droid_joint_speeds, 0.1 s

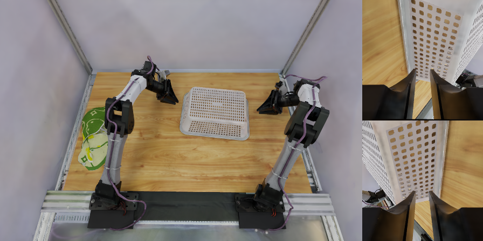R joints -25 135 112 -71 -52 -14, 424 -364 89, 29 72 -63, -9 -63 -77, 20. L joints -13 146 130 -53 48 -20, 482 60 82, 7 -78 -63, -6 -63 77, 19. Camera -162 11 975, 51 1 -86, 1 -100 -1

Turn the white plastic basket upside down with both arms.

[0.00, 0.00, 0.00, 0.00, 0.00, 0.00, 0.78, 0.00, 0.00, 0.00, 0.00, 0.00, 0.00, 0.78]
